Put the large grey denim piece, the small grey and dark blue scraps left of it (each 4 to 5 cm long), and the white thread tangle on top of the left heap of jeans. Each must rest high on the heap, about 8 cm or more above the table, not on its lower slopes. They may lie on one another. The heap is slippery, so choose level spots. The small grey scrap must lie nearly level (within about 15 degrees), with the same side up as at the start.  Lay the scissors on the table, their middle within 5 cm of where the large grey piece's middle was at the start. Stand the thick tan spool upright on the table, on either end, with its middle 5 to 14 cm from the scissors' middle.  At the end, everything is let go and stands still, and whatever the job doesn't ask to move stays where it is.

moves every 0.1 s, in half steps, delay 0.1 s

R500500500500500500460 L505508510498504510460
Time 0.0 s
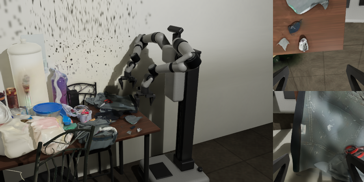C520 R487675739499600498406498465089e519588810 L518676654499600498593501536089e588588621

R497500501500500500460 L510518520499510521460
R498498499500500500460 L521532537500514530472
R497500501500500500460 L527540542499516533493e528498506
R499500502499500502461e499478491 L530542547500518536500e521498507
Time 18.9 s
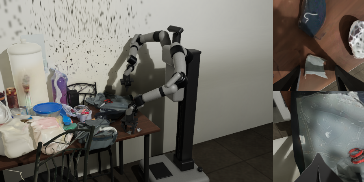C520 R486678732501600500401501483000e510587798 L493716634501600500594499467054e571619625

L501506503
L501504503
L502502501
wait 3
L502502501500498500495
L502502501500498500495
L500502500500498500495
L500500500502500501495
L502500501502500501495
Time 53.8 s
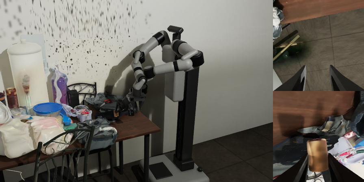C520 R471695670440579517438469428030e511605724 L505665613500600500597500526037e592585620

R547510483551452495500
R541530485546458495500
R524548487524476498500
R515556488506490500500e502562505
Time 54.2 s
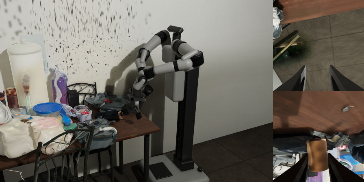C520 R479699668438574526461500408030e517601716 L505665613500600500597500526037e592585620

R505544493e493558514
R504534506
R499514504
R494500498
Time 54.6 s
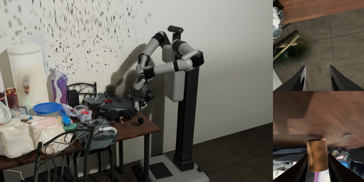C520 R481707667438574525464501407030e518611717 L505665613500600500597500526037e592585620

R495496496
R495496496
R495496496
R495496496
R497496497
hold
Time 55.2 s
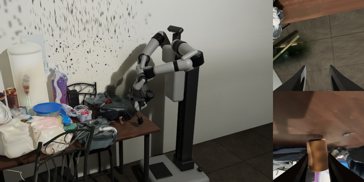C520 R481707667437574525464501407030e518611717 L505665613500600500597500526037e592585620

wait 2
R498500499499498497500
R496502499497496497500
R496502499
R500506500e495510509
R503508499e495512507
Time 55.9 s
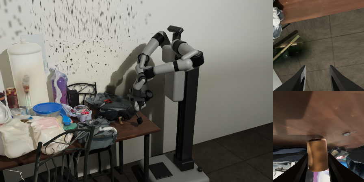C520 R479707666437574523466500406030e517611717 L505665613500600500597500526037e592585620

R505514504
R507512505
R503506503
R504504501
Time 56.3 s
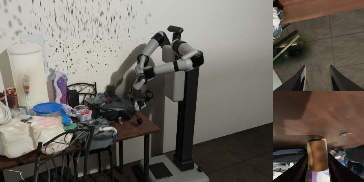C520 R479708666437574522466499406030e517612718 L505665613500600500597500526037e592585620

R504504501
R500500500
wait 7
R500500500500500500516
R500500500500500500516
R500500500500500500512
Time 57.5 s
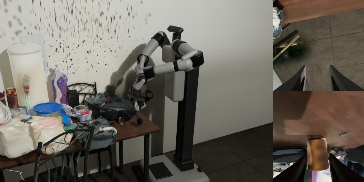C520 R479708666437574522466499406039e517612718 L505665613500600500597500526037e592585620

hold
hold
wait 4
R507482498
R515464495
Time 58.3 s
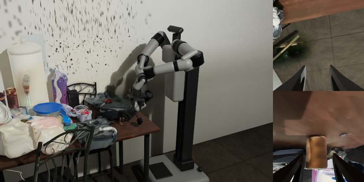C520 R479708666437575522466500406046e517611718 L505665613500600500597500526037e592585620

R525432496496508501500
R525412503492514499500
R493428538482538496500e466456536
R458452574474558495500e452482561
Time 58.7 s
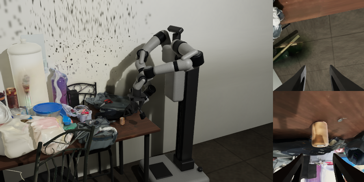C520 R485696666441577523458496409046e514603720 L505665613500600500597500526037e592585620

R434474606472572494500
R440480608471572492500
R445476593469572493500
R448480598469572491500
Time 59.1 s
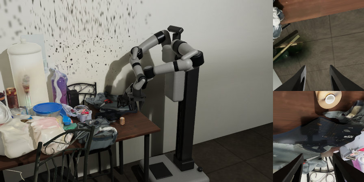C520 R474688683459585531421483442046e505601734 L505665613500600500597500526037e592585620

R448486602470570489500
R447486600469568491500
R442500613472568490500
R436514624472568490500
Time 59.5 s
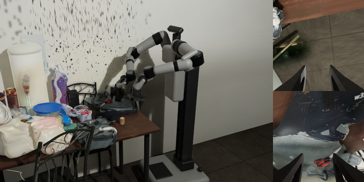C520 R463684701480595525402481490046e499605754 L505665613500600500597500526037e592585620

R430520634474568490500
R431524637474568490500
R435528632474564490500
R439528629476562491500
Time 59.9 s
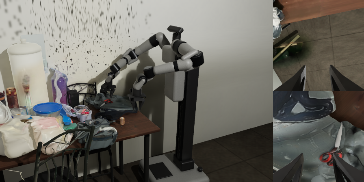C520 R448687725495599510409491540046e498613773 L505665613500600500597500526037e592585620

R462548588483542494500
R482566551491524495500
R503562514498508495500e504520495
R503538497e499506491
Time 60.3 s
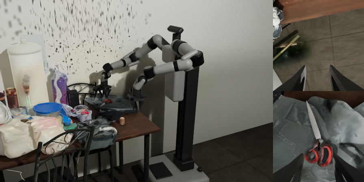C520 R441696742501600501423500564046e501620781 L505665613500600500597500526037e592585620

R494508494
R493496491
R495496496
R497496497
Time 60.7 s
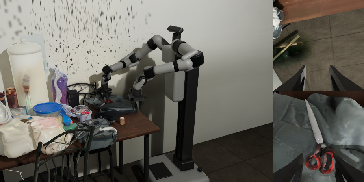C520 R442700742502600500424501564046e501622780 L505665613500600500597500526037e592585620

R497496497
R497498497
R497498497
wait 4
R499510502499498502500
R497522503
